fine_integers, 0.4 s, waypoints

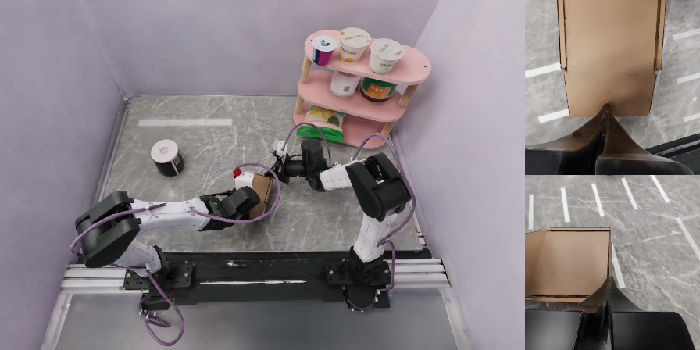R 332 -31 78, 23 92 -32, 97 -24 0, 0. L 198 46 67, 62 -25 -74, -25 -96 11, 0. Camera -187 17 949, 51 -3 -86, -2 -100 3
33175,-3142,7797,-16483,-12905,-11846,0,19837,4554,6684,27479,-2964,10190,0

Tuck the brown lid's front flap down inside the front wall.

33060,-3333,7507,-16609,-12849,-11715,0,20256,4483,5765,27565,-2958,10727,0
